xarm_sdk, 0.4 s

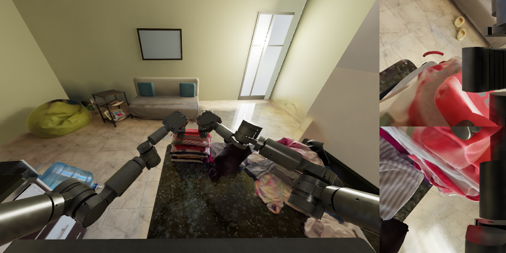R 675 -99 270, 28 -11 -95, -96 -5 -27, 0, tips -60 -82 122, -61 -96 121, -32 -87 82, -5 -90 64. L 681 58 271, 28 7 -96, 95 -18 26, 0, tips -58 97 113, -56 112 111, -22 99 91, -11 105 33. Base. Camera 50 1 724, 83 -1 -56, 0 -100 0
right.set_servo_cartesian([674.6, -99.0, 269.9, -164.0, -6.7, -89.2])
right.set_gripper_position(0)
right.move_thumb(-60.1, -81.5, 122.0)
right.move_index(-60.6, -96.5, 120.9)
right.move_middle(-31.5, -87.4, 81.8)
right.move_ring(-5.5, -89.9, 64.0)
left.set_servo_cartesian([681.3, 58.3, 270.9, 164.6, -6.4, 81.3])
left.set_gripper_position(0)
left.move_thumb(-58.0, 97.0, 112.8)
left.move_index(-55.7, 111.8, 111.1)
left.move_middle(-22.2, 98.5, 91.1)
left.move_ring(-10.9, 105.0, 33.2)
base.move(0.0, 0.0, 0.0)

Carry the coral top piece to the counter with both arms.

right.set_servo_cartesian([675.5, -99.0, 277.4, -163.5, -6.5, -89.1])
right.move_thumb(-60.0, -81.4, 122.1)
right.move_index(-60.7, -96.8, 121.3)
right.move_middle(-31.5, -87.5, 81.9)
right.move_ring(-5.5, -89.9, 63.9)
left.set_servo_cartesian([683.5, 58.4, 280.7, 163.8, -7.0, 81.2])
left.move_thumb(-58.1, 96.9, 113.1)
left.move_ring(-11.0, 105.0, 33.1)
base.move(-0.1, -0.1, 0.0)
